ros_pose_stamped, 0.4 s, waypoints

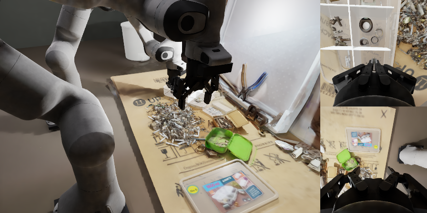R 329 -303 302, -3 1 -100, -100 1 3, 85. L 577 264 30, 0 0 -100, -89 -46 0, 4. Camera -20 -766 647, 38 76 -53, 90 -44 0
right_pose: {position: {x: 0.3289, y: -0.3031, z: 0.3017}, orientation: {x: 0.704, y: -0.710, z: -0.012, w: 0.008}}
right_gripper: {position: 0.0850}
left_pose: {position: {x: 0.5768, y: 0.2640, z: 0.0305}, orientation: {x: -0.854, y: 0.520, z: -0.002, w: 0.001}}
left_gripper: {position: 0.0043}

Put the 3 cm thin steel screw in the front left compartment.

left_pose: {position: {x: 0.5747, y: 0.2639, z: 0.0308}, orientation: {x: -0.855, y: 0.519, z: 0.001, w: 0.002}}
left_gripper: {position: 0.0002}
